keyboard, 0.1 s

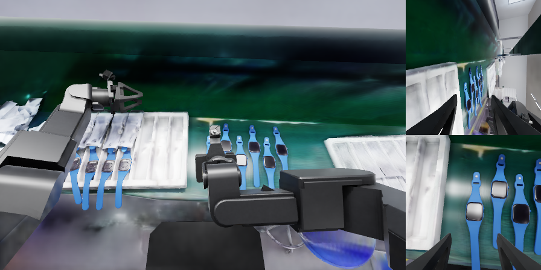R 35 503 198, -4 84 54, 100 0 7, 57. L -215 477 417, 91 31 27, 35 -93 -8, 42. Base. Camera 625, 1 87 50, 100 -1 0

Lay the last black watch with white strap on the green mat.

R> d1 L> z2
